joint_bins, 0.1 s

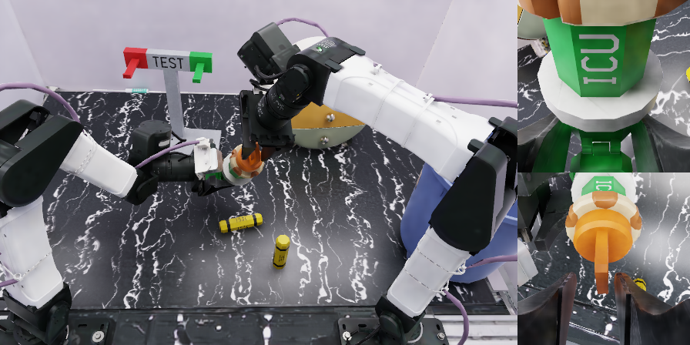R joints 46 90 93 -62 6 33, 260 -42 229, 45 28 -85, 23 -95 -19, 31. L joints -29 102 39 44 48 42, 325 6 97, 21 -96 -19, -87 -10 -47, 46. Camera -254 -10 708, 69 -6 -72, -2 -100 6

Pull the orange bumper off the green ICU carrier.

128 129 127 130 128 127 87 128 128 128 128 128 128 102
